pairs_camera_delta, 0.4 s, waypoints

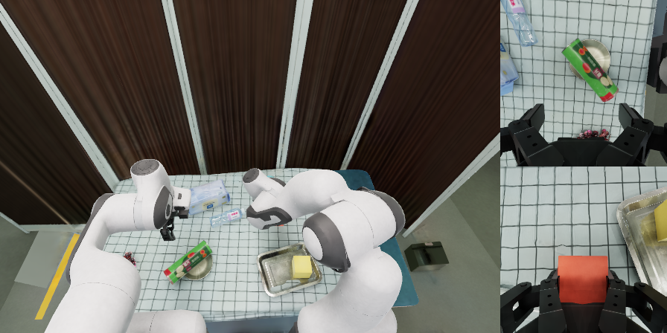R 123 229 1146, 37 60 71, -5 77 -63, 43. L -268 212 905, 0 65 76, 5 76 -64, 85. Camera 1139, 0 -65 -76

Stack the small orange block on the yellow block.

R: position x=+3 y=+6 z=-13 rotation rx=-1.0 ry=-1.1 rz=+0.9 grip=-1
